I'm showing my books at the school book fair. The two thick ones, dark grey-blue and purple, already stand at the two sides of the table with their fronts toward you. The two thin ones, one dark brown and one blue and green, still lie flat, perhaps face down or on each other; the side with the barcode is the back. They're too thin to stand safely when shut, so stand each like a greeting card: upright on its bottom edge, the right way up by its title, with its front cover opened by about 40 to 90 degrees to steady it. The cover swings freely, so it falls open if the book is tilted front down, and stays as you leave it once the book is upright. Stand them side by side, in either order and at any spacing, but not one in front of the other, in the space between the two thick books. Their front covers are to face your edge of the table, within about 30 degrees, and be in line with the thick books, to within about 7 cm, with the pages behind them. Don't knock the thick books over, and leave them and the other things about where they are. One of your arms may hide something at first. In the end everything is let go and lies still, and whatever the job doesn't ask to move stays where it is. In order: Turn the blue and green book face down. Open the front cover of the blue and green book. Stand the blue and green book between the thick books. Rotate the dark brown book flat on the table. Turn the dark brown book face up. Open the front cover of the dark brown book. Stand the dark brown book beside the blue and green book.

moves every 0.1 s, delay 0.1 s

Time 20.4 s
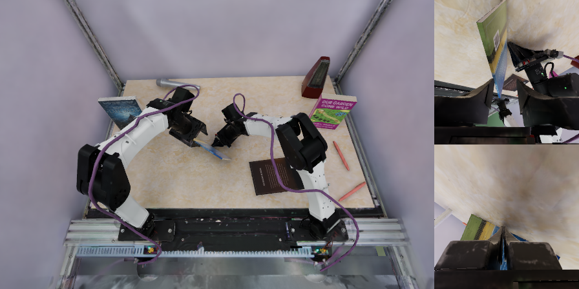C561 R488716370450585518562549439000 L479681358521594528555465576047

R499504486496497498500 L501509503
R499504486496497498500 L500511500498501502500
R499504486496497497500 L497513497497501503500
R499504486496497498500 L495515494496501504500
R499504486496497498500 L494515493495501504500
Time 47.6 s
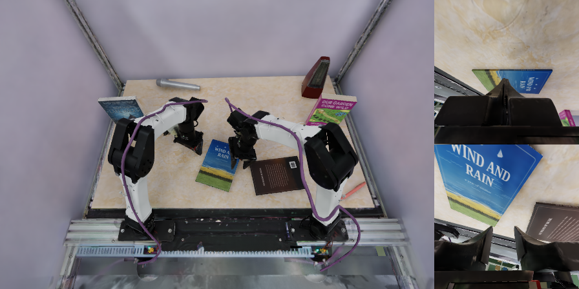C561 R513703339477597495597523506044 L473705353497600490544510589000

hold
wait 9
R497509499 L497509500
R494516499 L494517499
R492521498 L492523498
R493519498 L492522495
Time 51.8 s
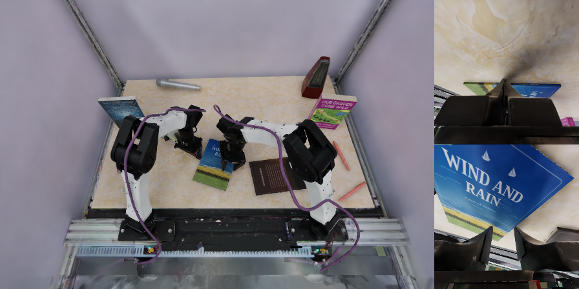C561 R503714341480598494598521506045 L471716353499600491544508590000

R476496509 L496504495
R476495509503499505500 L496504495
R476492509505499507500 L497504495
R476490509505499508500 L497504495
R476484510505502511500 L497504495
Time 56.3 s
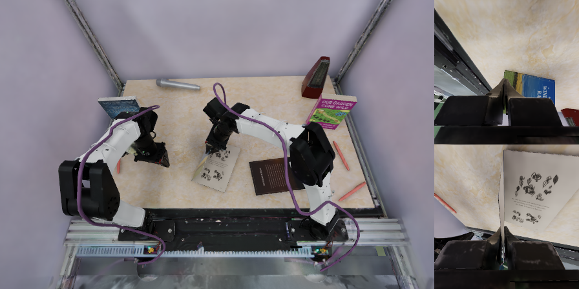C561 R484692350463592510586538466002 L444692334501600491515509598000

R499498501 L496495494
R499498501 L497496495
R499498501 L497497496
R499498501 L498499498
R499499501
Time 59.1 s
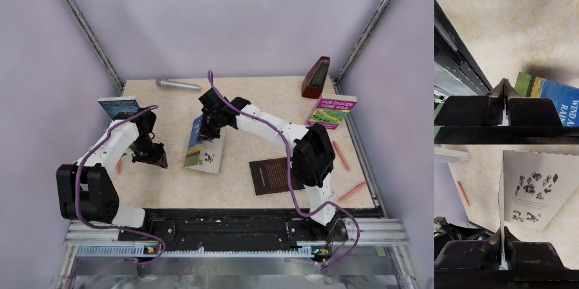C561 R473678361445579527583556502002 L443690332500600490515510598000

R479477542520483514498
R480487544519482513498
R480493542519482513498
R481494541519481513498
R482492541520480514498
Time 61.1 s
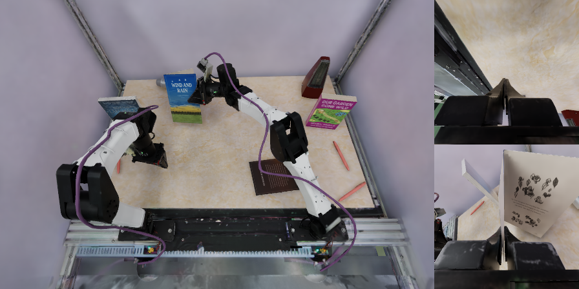C561 R461674404405524521531550581002 L443691333500600490515510598000

R506504507510489507498
R506504506509490506498
R505502504507492505498
R504501501505493504498
R503500501503494503498
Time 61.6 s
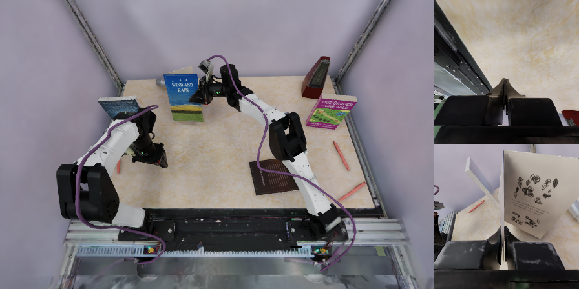C561 R463675406403518518524545586002 L443691333500600490515510598000

R504501501503495503498
R504502501502495503498
R503504500501496502498
R502504499500497501498
R501503500
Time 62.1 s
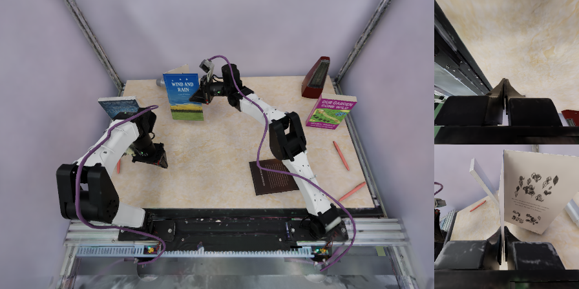C561 R463675406402515514519543589002 L443691333500600490515510598000

R501502500
R500502500
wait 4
R501502500
R501502500
R501502500
R500502500
R501502500
R501502500
R501502500
hold
R500502500
hold
R501502500
R503503493504501501498
R505505486509501503498
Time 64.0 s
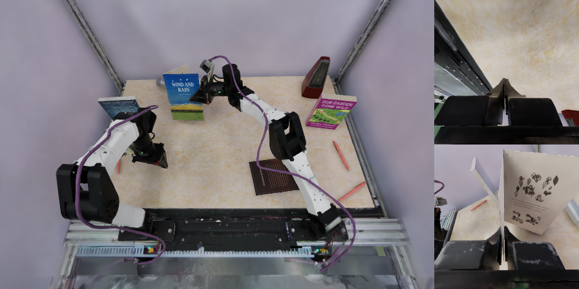C561 R463675406402514513518542589002 L443691333500600490515510598000

R505510479514501503498
R505513479516501504498
R501517481516501503498
R498518483516501502498
R497514488511502501498
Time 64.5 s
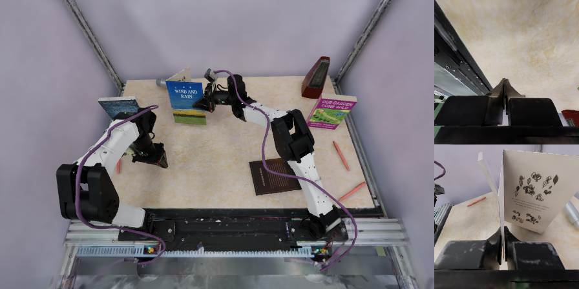C561 R466679399401508514516526595002 L443691333500600490515510598000

R497513490509502499498
R497512491507502498498
R498512491506502497498
R498510492504502498498
R499510493504502498498
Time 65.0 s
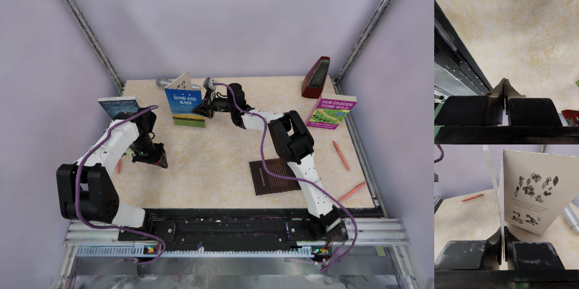C561 R464682396401506515516515598002 L443691333500600490515510598000

R499511493503502498498
R499512492503502497498
R499512492503502497498
R500510494501502498498
R501508495
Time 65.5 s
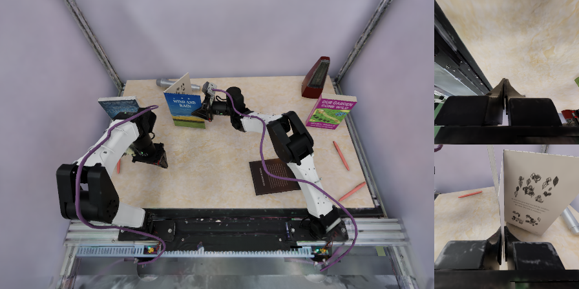C561 R464684394401506515516509598002 L443691333500600490515510598000

R501507496
R501506497498502498498
R501506497498502498498
R501506497498502498498
R501505497497502498498
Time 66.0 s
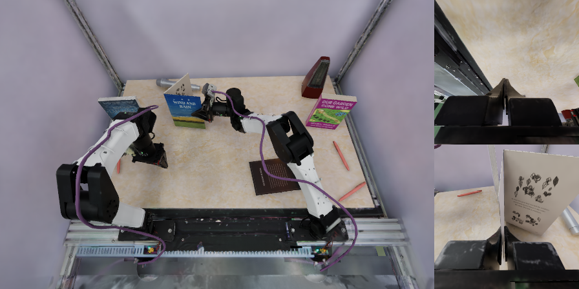C561 R464685394401506516516507598002 L443691333500600490515510598000

R500505498497501499498
R500505499
R500505499
R500505499
R500505499
R500505499
R501505499
R501505499
R501505499
R500505499
R500505499
R500505499
R500504499
R500505499
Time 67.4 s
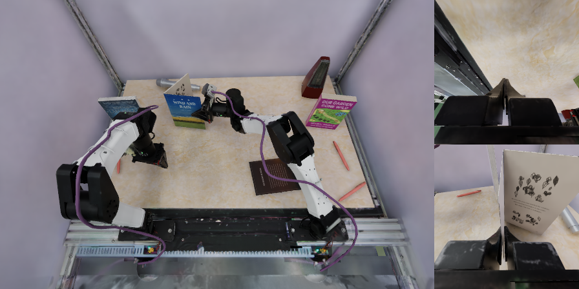C561 R464684394402507517518508598002 L443691333500600490515510598000

R500505499
R500505499
R500504499
R500504499
R500505497501500499514
R501507496502500500507
R501506496503500500522
R497490501510499503513
R495479504514498505512
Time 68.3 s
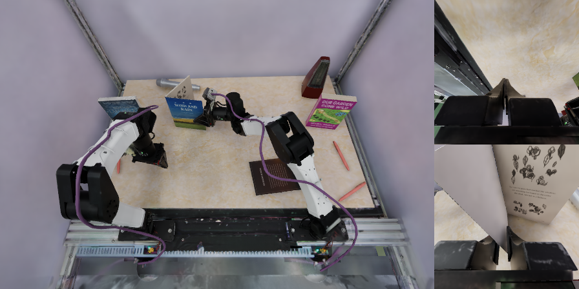C561 R466693392403515518521519596024 L443691333500600490515510598000

R494475505516498506500
R494473505517498506500
R494472505517498506500
R496471505517498506518
R497470505516498506518
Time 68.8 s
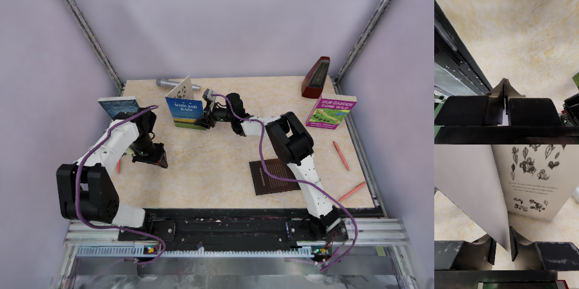C561 R466694392403515518521518596029 L443691333500600490515510598000

R504469503514498506515
R510469501512498506500
R524466498511498506500
R535459497512498506500
R543448499514498507500
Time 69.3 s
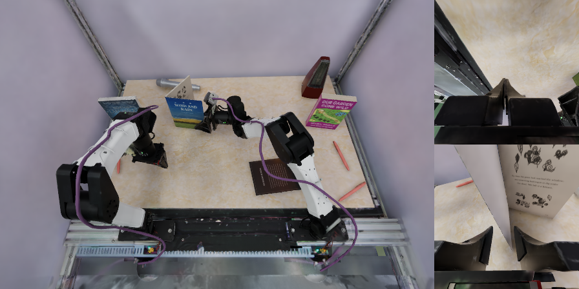C561 R470698389403517517520519596043 L443691333500600490515510598000

R546440501516498509500
R536443500516497509500
R530453496515497507493 L515502496501504500500
R527462493513497506493 L529504493502508500500
R526468490512497504494 L541505489503510501500
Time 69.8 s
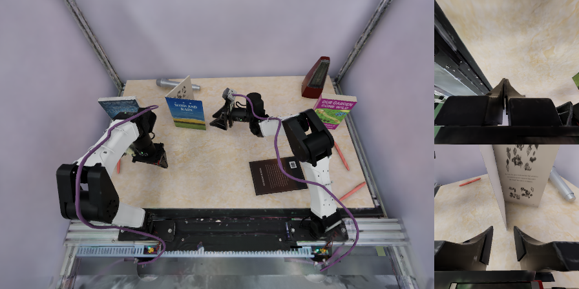C561 R487691389403514520522518596037 L445691332499600491517509598000

R529468491507501501494 L547507487504511501500
R532467493503506497494 L545508486504509502500
R524467497503505497500 L529506491503505501500
R526473497500508495494 L528506491503504502500
R529483497496510492495 L530507491503505502500
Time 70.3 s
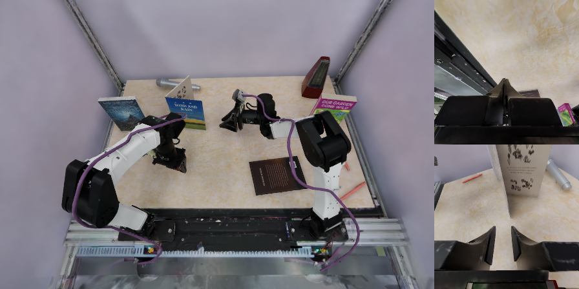C561 R496686385405519523527520594030 L462691328498600495532505595000

R526492496495509493500 L525507492503504502500
R530492495494510492494 L532507491503507502500
R534491497494511491494 L533506494504506503500
R529491497495510492500 L527505496504505503500
R532490496495510491495 L534504496505507502500
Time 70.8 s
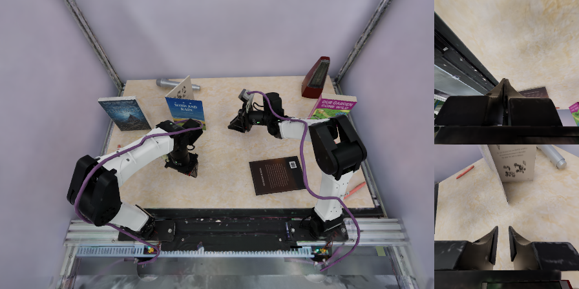C561 R505689382410533529539530587021 L473694323496600496541505591000

R534492494493511490495 L535503497506506501500
R530494494495509492500 L529502499505505501500
R533495492493509491494 L535503496505507501500
R537497492492511490494 L536503496506507501500
R531496494494509492500 L529502498506505502500
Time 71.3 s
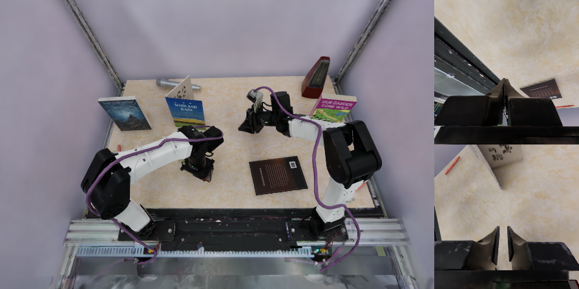C561 R518691379420549534555537575011 L486695320495600499550503587000

R534497492493510491500 L534503495506507501500
R536498491492510490500 L535503495506507502500
R530497493495508492500 L528502498505506501500
R534497492493509490494 L533503495505507501500
R537497491492510489494 L534503494505508502500
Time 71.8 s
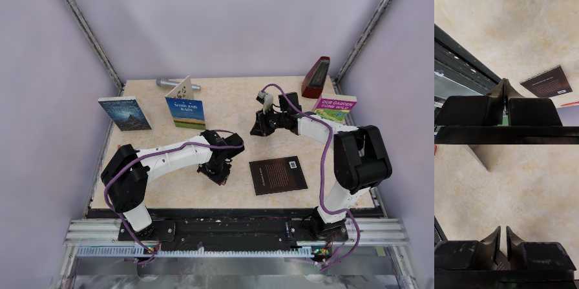C561 R530694375431563535568540562008 L499697317494600503559501581000

R529495494495508491500 L527502497505506502500
R532494495494509491496 L530503493505508502500
R534493497494510490500 L528504491505509503500
R539494496492512488500 L535504492506510503500
R541493497491513487500 L538505490506512503500
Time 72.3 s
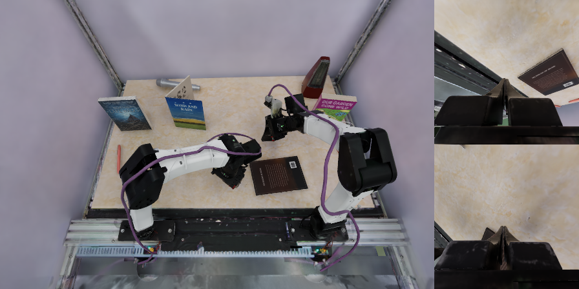C561 R542700368445578530580539545000 L514698315496600508566497575000

R541493498490514487500 L534507489506512504500
R540494497489514487500 L530506490506512505500
R538497496488515487500 L528506492506512505500
R534500496487515487500 L524506492506513505500
R525502498490511490500 L514505494505511505500
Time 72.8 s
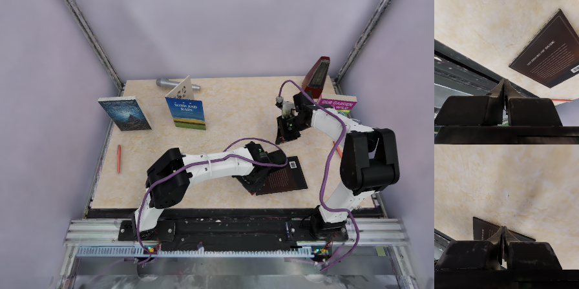C561 R555700365462589524591532527000 L528700311496599513575494566000

R522503498490510490500 L509505494504510505500
R519501500492510491500 L507504496504510505500
R518499502493510492500 L509503496504510505500
R515498505495508494500 L507504496504509504500
R514498505496508494500 L504504495504509504500
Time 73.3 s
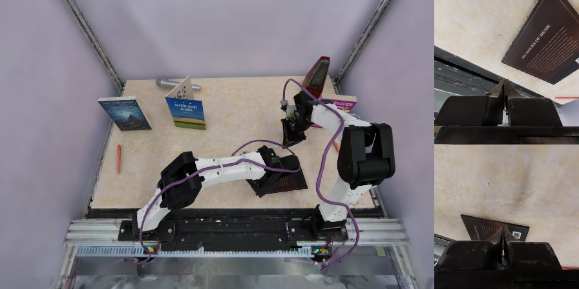C561 R563704361476596512597523511000 L535702310496599516581493559000

R512498505496507494500 L502503495504508504500
R511498505496507494500 L503503497504508504500
R511498506496507494500 L505503497504508504500
R511498506496508494500 L504504497504509504500
R509497506498506496500 L501503497504507504500
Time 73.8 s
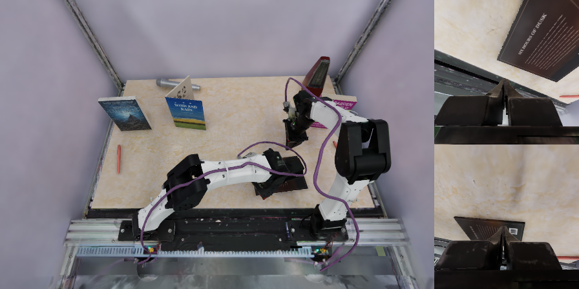C561 R566705360483598505599516503000 L538703309496598518584493554000

R507496507500504497500 L498502497503506504500
R505495507501503499500 L497501498503505503500
R504494509502502499500 L496500499503504503500
R503494510503502500500 L496500499503504503500
R502494510503501500500 L496501499503504503500
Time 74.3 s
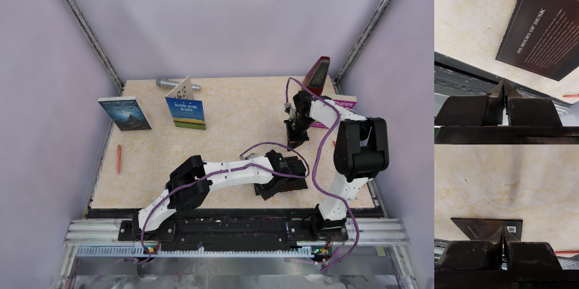C561 R567705360486599503599514500000 L539704309496598519585493552000

R502495509503501500500 L497501499502503503500
R501497506 L498500499502502502500
R500499503
hold
hold
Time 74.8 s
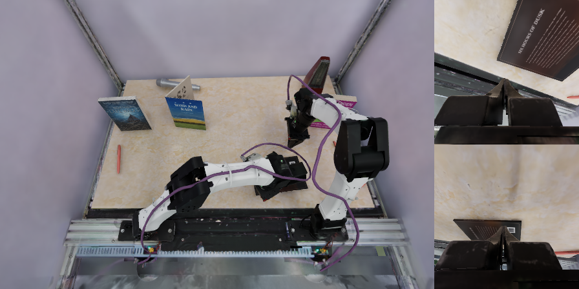C561 R568704362486599505599514499000 L538704308494597522587494549000

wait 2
R501510500 L501510501494499500500
R502518499 L502518502490499501500
R503524498 L502524502487499501500
R503522496 L501520502488499501500
R502521495 L501515501491499499500
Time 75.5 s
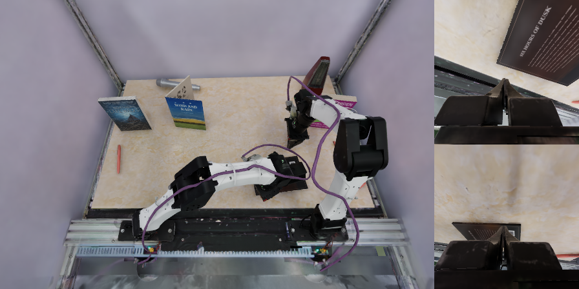C561 R568708362486599505599514498000 L537710309490598515587501549000

R501518497 L503509499495499497500
R500518496 L505508498496500496500
R501518495 L504511498497499497500
R501517495 L502513498497499498500
R501516495 L501514497497499498500
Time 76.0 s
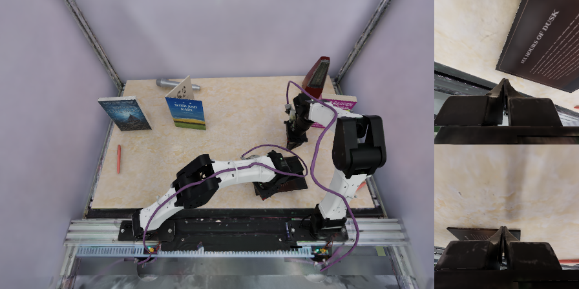C561 R569712363486599506599514498000 L538712309492599513587501549000

R501516495 L501516498497499499500
R501515494 L500516498497499499500
R501513494 L501512498497499499500
R501510493 L500509498497499499500
R501508493 L500507498497499499500
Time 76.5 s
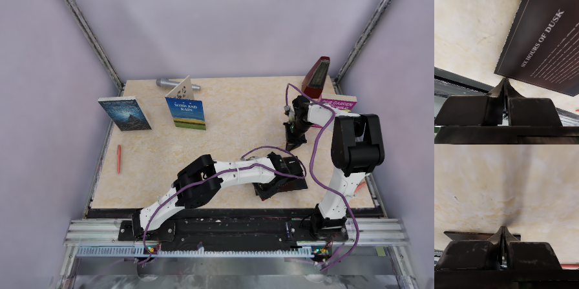C561 R568715363486599506599514498000 L538715309492599513587501549000

R501507493 L499507498497499499500
R501507493 L499507498497499499500
R501507493 L499506498497499499500
R501506493 L500504498
R501504495 L499504498
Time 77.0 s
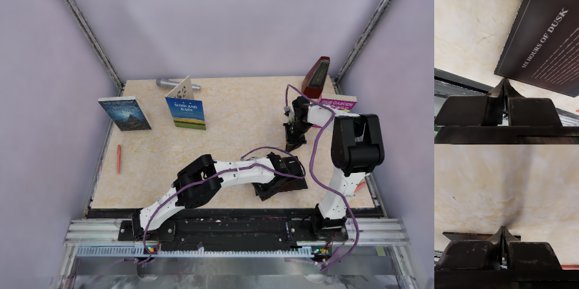C561 R569715363486599506599515498000 L538716309492599511587501549000

R500504495 L499504498
R500504495 L499504498
R500504495 L499504498
R501498494 L498497498
R501492494 L498491498
R501494492 L498493500
R501495490 L499494502
R502496486 L498494506
R502496482 L498495509
R505496483 L494495514
R508496485500500500500 L491495516500498499500
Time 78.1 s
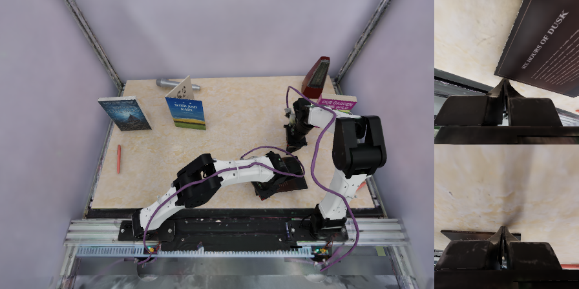C561 R569715359485599506599515498000 L538716310492599510587502549000

R512496488500501500500 L488495519501497498500
R514496489501502499500 L484495522503496497500
R515496487 L480495528504494498500
R516496485500502499500 L478495534505494498500
R516496483 L480494537506494498500
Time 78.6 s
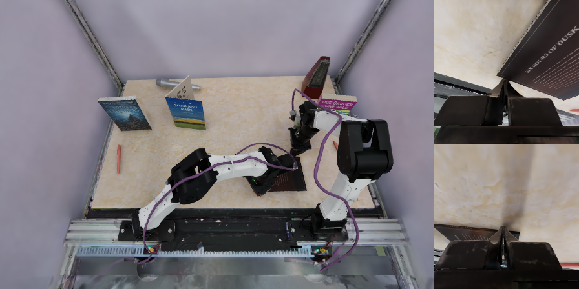C561 R573715356485599507599515494000 L533716314495600507585501553000

R515496481500502499500 L481494539507494497500
R513496480500502498500 L483494541508494497500
R511496478 L486494542508494497500
R509496477499502498500 L488493543509494497500
R508496477 L490493544509493497500
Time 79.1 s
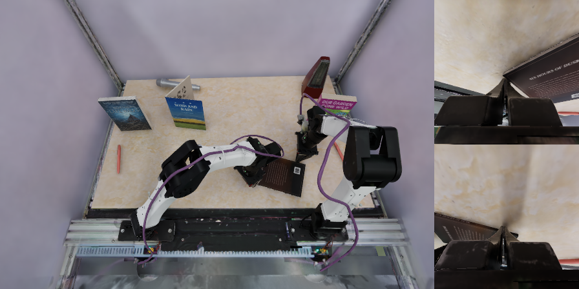C561 R579715350487599508598514489000 L527716324497600507581498558000

R506496476500502499500 L492493545509493496500
R505496475500502499500 L494493546509493496500
R502496473501503500500 L497493546509493496500
R500496472500503500500 L499493544509493496500
R497496472501504500500 L504493543509493495500
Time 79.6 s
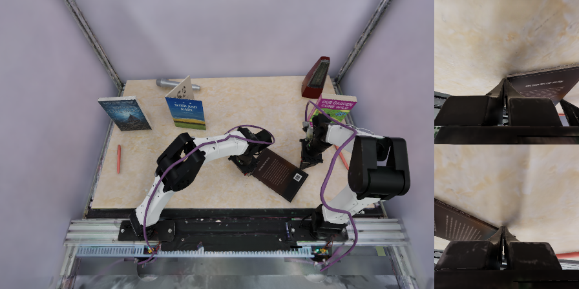C561 R581715341489599509598513486000 L524716336499600510576494565000

R494496471501504500500 L509493543508493494500
R491495473501505500500 L513493542508493494500
R489495473501506500500 L516493541508493494500
R486496474501506500500 L518493538507493494500
R482497474501505500500 L519493535507493494500
